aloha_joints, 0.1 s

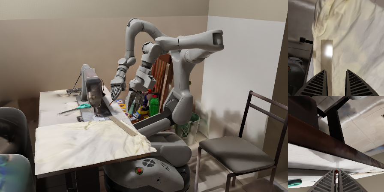R joints 49 6 168 -136 -24 -66 -39, 500 -21 344, 44 74 -51, -79 59 16, 5. L joints -91 68 172 -119 149 -43 55, 510 422 435, 37 7 -92, 89 24 38, 35. Camera 875 1622 974, -32 -88 -34, -94 34 0
[-1.584, 1.182, 3.007, -2.072, 2.603, -0.750, 0.951, 0.29, 0.848, 0.104, 2.924, -2.369, -0.418, -1.155, -0.684, 0.04]

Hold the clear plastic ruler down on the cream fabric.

[-1.584, 1.182, 3.007, -2.072, 2.603, -0.750, 0.951, 0.30, 0.847, 0.104, 2.921, -2.372, -0.417, -1.158, -0.680, 0.01]
